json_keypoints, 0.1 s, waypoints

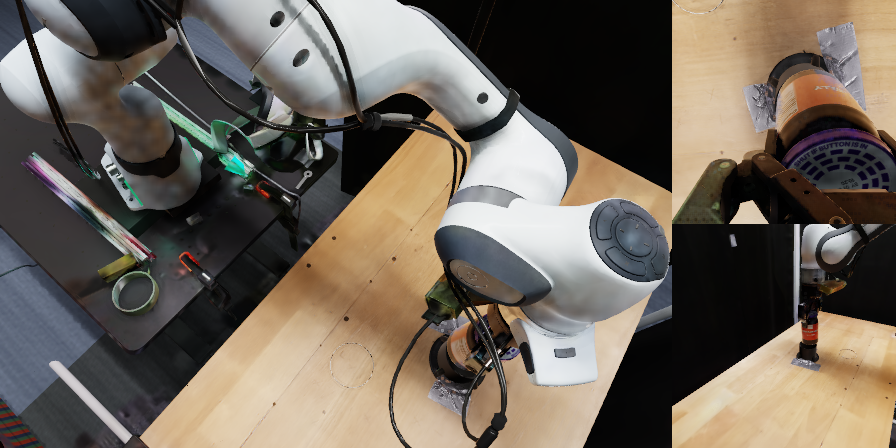R 668 107 169, 0 0 -100, 2 100 0, 71. Camera 593 -157 807, -31 36 -88, 75 66 1
{"arm": {"points": [668.2, 107.3, 289.3, 667.0, 61.9, 169.3, 668.6, 153.0, 169.3]}}

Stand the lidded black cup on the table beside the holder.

{"arm": {"points": [670.3, 64.3, 288.7, 669.0, 38.1, 168.8, 669.8, 89.1, 168.6]}}
